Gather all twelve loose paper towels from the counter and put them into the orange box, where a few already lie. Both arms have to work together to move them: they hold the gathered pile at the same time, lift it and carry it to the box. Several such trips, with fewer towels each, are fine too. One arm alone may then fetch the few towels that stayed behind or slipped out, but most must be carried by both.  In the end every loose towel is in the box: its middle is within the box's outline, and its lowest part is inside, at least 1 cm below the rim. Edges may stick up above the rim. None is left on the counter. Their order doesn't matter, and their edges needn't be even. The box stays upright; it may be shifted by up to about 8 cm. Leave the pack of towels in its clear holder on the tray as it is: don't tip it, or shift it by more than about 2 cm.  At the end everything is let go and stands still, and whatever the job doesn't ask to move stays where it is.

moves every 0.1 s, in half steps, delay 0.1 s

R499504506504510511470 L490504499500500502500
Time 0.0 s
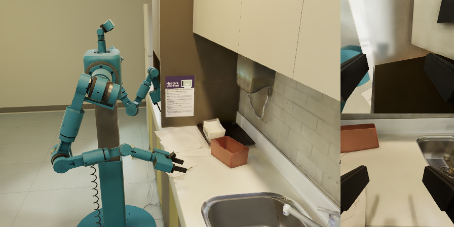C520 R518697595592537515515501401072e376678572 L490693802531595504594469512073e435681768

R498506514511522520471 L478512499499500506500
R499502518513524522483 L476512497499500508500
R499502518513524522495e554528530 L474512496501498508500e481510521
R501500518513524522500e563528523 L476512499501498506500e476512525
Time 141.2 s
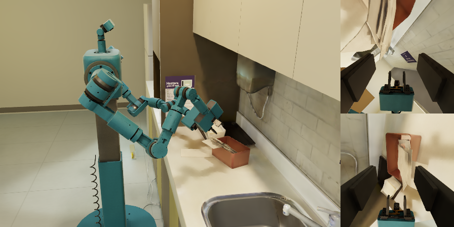C520 R564662631554573542437568463047e483666576 L556675671564522426566436538054e450670775

R485524506508500489489
R485524506506500489495
R485526506506500489500
R485526506506500489500
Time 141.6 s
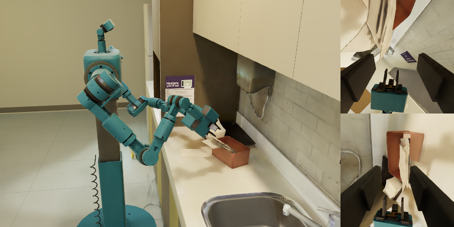C520 R561667633560565546443576467037e472674574 L556675671564522426566436538054e450670775

R485526506506500489500
R485524504506500489500
R485524506506500489500
R485524506508502489500e438530511
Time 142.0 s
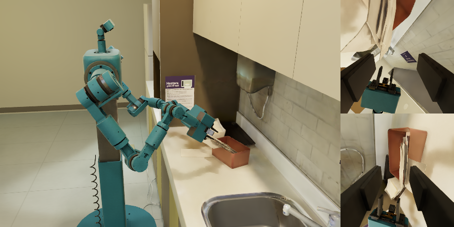C520 R559672634567557549451582471037e460681573 L556675671564522426566436538054e450670775

R485526506507502491500e435528513
R485526508505500491500
R485524506506500489500
R485524506508500489500
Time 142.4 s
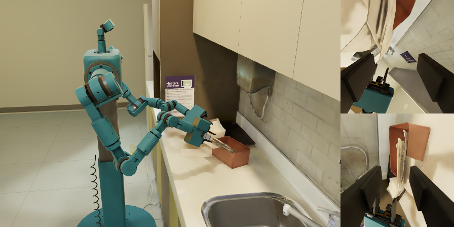C520 R556676635572548551459588476037e446686575 L556675671564522426566436538054e450670775

R485524506508500489500
R487524506506502489500
R487526506506502489500
R484524510508500489500
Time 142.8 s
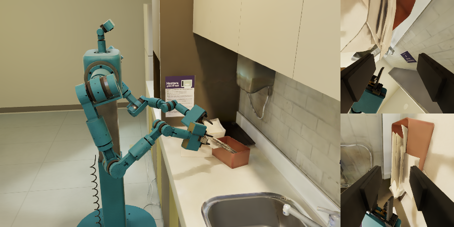C520 R554680637576537553468593481037e434689575 L556675671564522426566436538054e450670775

R486524510506500489500
R488526510506500489500
R490524513508500489500
R492520513508500487500
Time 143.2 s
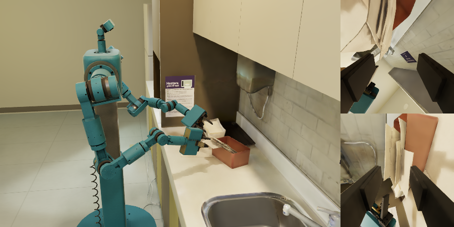C520 R552685639580527554477596486037e423690576 L556675671564522426566436538054e450670775

R492522515508500489500
R493522517508500489500
R495520518506500489500
R497518518508500487500
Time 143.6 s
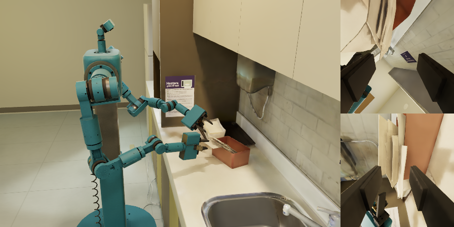C520 R551688642582516555487599491036e418690577 L556675671564522426566436538054e450670775

R497518518508500487500
R499514510503500494500
R503510508500500498500
R508506513503500496500
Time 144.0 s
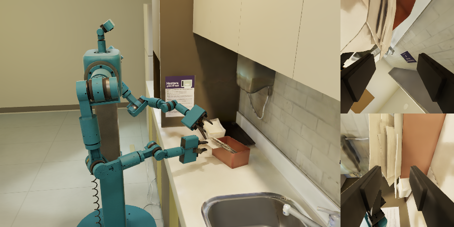C520 R551691645583509555493600495036e417690577 L556675671564522426566436538054e450670775

R508506513503500496500
R509504509
R511502510
R511500510
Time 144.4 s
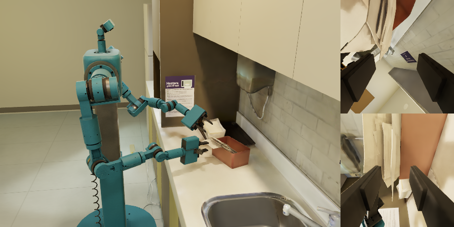C520 R553693647583507556494600496036e418690578 L556675671564522426566436538054e450670775

R509500507
R509500505
R507500505
R507498505500500498500
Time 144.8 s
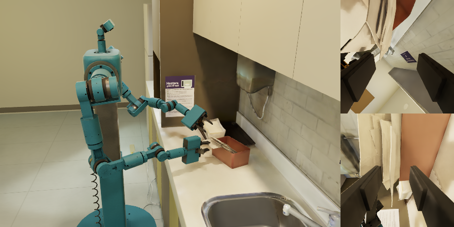C520 R554693648583507556494600496036e420690579 L556675671564522426566436538054e450670775

R507498505
R505500505
R505500505
R504500503
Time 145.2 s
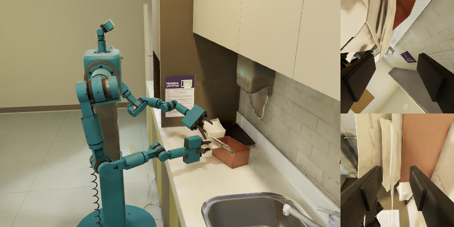C520 R556693649583506556495600496036e421690580 L556675671564522426566436538054e450670775

R504500503
R504500503
R504500503
R503500505
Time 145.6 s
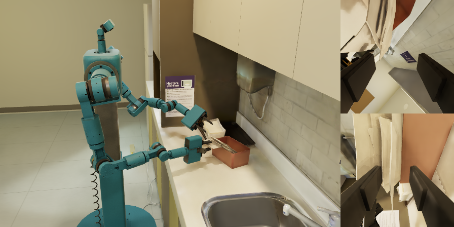C520 R557693650583506555495600496036e422690581 L556675671564522426566436538054e450670775

R503500505
R504500503
R504500503
R504500503
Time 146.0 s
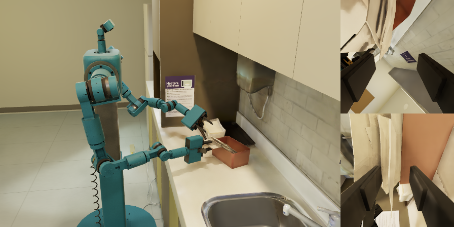C520 R557693650583506556495600496036e423690581 L556675671564522426566436538054e450670775

R504500503
R504498503
R504498503502500498500
hold
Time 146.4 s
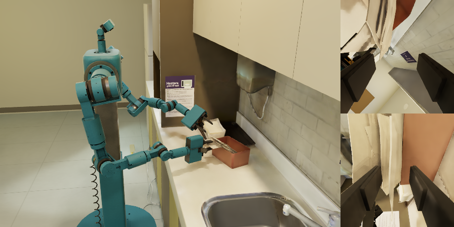C520 R558693651583505556495600497036e424690582 L556675671564522426566436538054e450670775

hold
hold
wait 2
R500500500500500500494
R500500500500500500494
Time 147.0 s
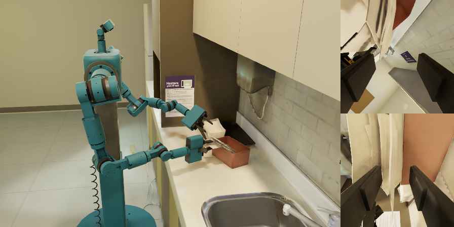C520 R558693651583505556495600498033e424690582 L556675671564522426566436538054e450670775

R500500500500500500489
R500500500500500500489
R500500500500500500489
R500502500500500500489
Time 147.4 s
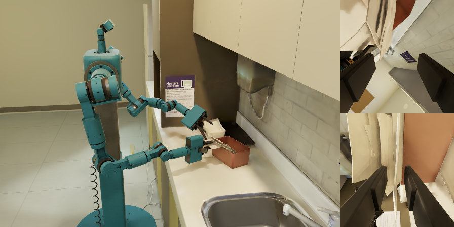C520 R558693651583505556495600498019e424690582 L556675671564522426566436538054e450670775

R500502500500500500490
R500500500500500500492
R500500502500500500494
R500500500500500500495
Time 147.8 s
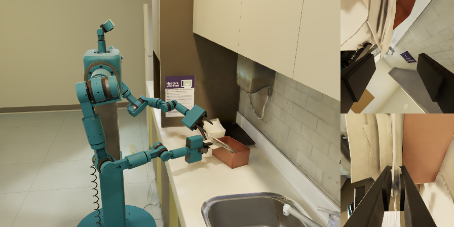C520 R558693651583505556495600498009e424690582 L556675671564522426566436538054e450670775

R500500500500500500495
R500500500500500500495
R503500496498500502504
R505500491497500506500
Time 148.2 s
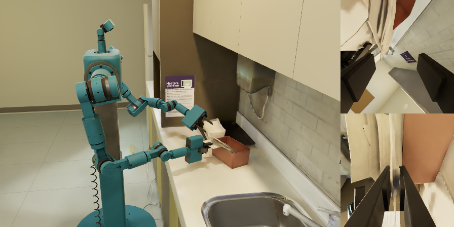C520 R558694652583506556495600497009e425690582 L556675671564522426566436538054e450670775

R510498485497500508500
R515498482495500507500
R517498480493500509500
R517498480492500511500
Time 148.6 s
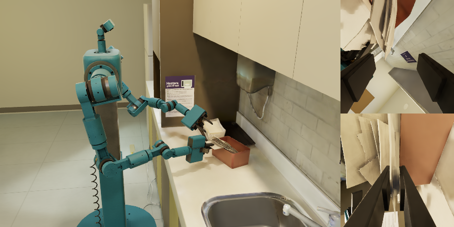C520 R561694649582514556488599492009e427690581 L556675671564522426566436538054e450670775

R517498482494500511500
R516498484495500509500
R512498490497500506500
R511498494495500509500
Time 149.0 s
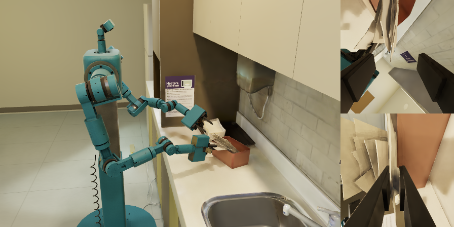C520 R564694645580522555481597488009e432690580 L556675671564522426566436538054e450670775

R513500492490500515500
R511494496495500509500
R505492505497500508500
R500496512495500509500
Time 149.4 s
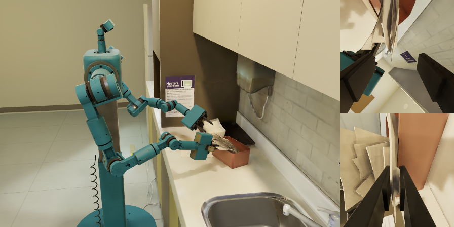C520 R566694644578533554472594483009e437689581 L556675671564522426566436538054e450670775

R502496514495500509500
R502496512495500509500
R501496510495500507500
R501498510497500506500
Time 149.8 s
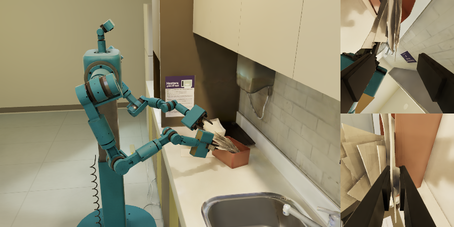C520 R566693646575540552465591479009e441689584 L556675671564522426566436538054e450670775

R501498508497500506500
R499498508497500506500
R501496508497500506500
R501498506497500506500
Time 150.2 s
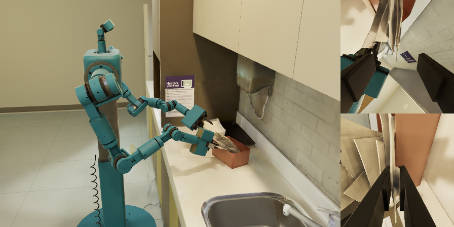C520 R566693648573545551461589477009e443688586 L556675671564522426566436538054e450670775

R501498506
R499498504498500502500
R499500504497500504500
R501498506499500504500
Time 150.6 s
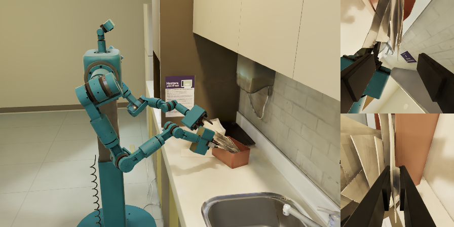C520 R566693649572548550459588475009e445687588 L556675671564522426566436538054e450670775

R501498506497500504500
R499498504497500504500
R499498506499500504500
R501500506497500504500
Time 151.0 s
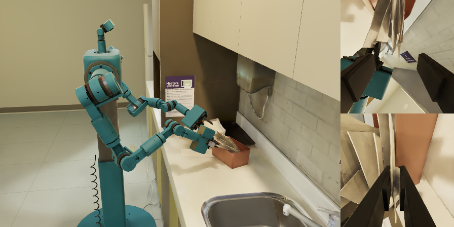C520 R566693650571551549456586475009e448687589 L556675671564522426566436538054e450670775

R501498504e515496494
R499498504497500504500e513496492
R499500504
R501498504500500502500
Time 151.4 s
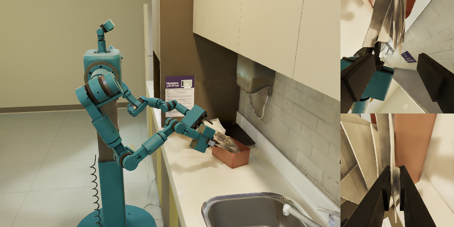C520 R566693651569553548454585473009e450686589 L556675671564522426566436538054e450670775

hold
hold
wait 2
R496496497
R491492495
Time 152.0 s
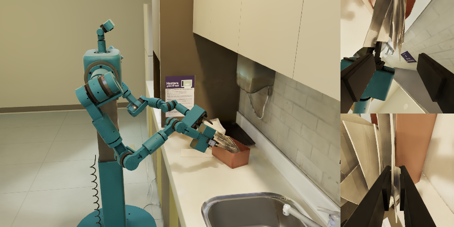C520 R566693651569554548453584473009e450686589 L556675671564522426566436538054e450670775

R485488492
R482486487
R480484487498500502500
R480484487
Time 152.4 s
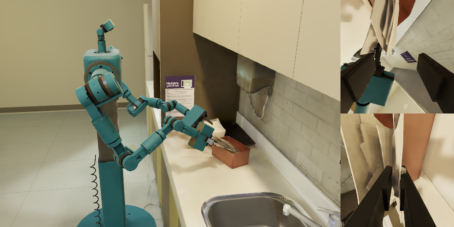C520 R562689649569555548453584472009e449686588 L556675671564522426566436538054e450670775

R481482489
R479482489
R480484487
R480484487
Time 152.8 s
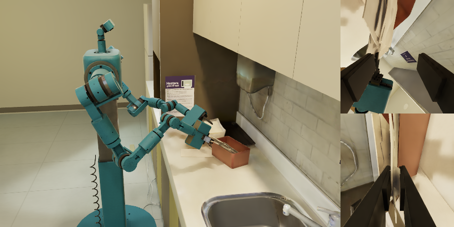C520 R558685646569555548453584471009e448687586 L556675671564522426566436538054e450670775

R480484487500500502500
R481484489
R481482489
R480482487
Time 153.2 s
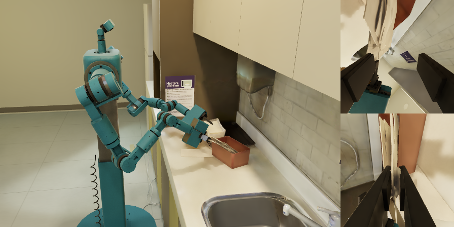C520 R553682644568555547453583471009e447687585 L556675671564522426566436538054e450670775

R480482487
R479484489500500502500
R479484489
R482482487
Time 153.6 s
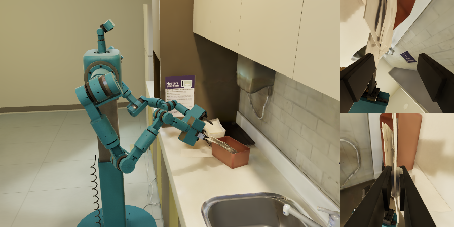C520 R549678641568556547452583471009e446687583 L556675671564522426566436538054e450670775

R484480488
R483480489
R486474488497500504500e521494509
R486470488495498507500e538488514
